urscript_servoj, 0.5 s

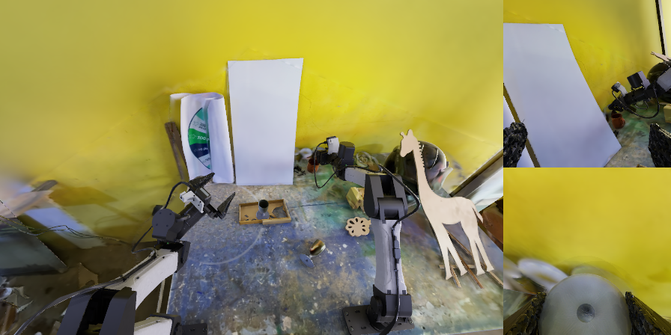R joints -6 144 105 18 -16 -6, 686 -341 96, 92 17 -34, 18 -98 0, 59. L joints -11 77 29 65 37 5, 341 138 310, 63 -74 24, -70 -67 -26, 93. Camera -59 71 810, 68 -5 -73, -9 -100 -2
servoj([-0.1116, 2.5146, 1.8360, 0.3224, -0.2854, -0.1038]) # right
rq_move(95) # right
servoj([-0.1889, 1.3456, 0.5041, 1.1398, 0.6436, 0.0922]) # left
rq_move(2) # left

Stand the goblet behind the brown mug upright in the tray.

servoj([-0.1208, 2.4071, 1.9328, 0.0979, -0.2921, -0.1109]) # right
rq_move(113) # right
servoj([-0.1889, 1.3456, 0.5041, 1.1385, 0.6437, 0.0922]) # left
rq_move(0) # left
